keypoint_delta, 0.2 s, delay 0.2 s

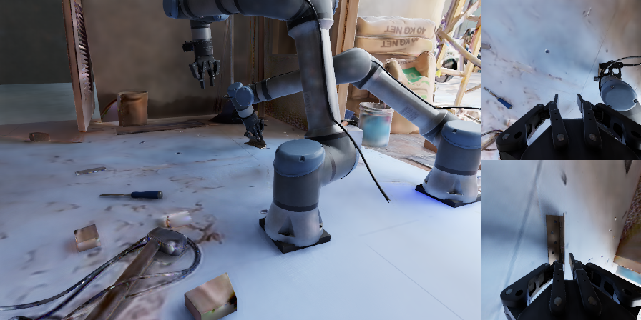R 99 406 1403, 40 85 35, 64 -53 56, 16. L -135 120 1214, 8 99 7, 74 -10 66, 42. Camera 447, 0 35 94, 100 0 0

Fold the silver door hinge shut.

R482508484502498503497503498 L500500500503500503497501497
